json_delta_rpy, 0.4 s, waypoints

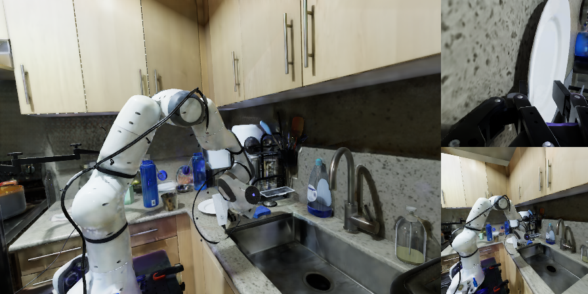R 517 277 186, 8 87 -48, 6 48 87, 31. Camera 36 -669 632, 45 89 -11, 89 -46 -6

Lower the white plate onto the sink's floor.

{"arm": {"position": {"x": -0.5, "y": 2.6, "z": -6.4}, "rotation": {"roll": -1.9, "pitch": -0.1, "yaw": 0.5}, "grip": 0.00}}
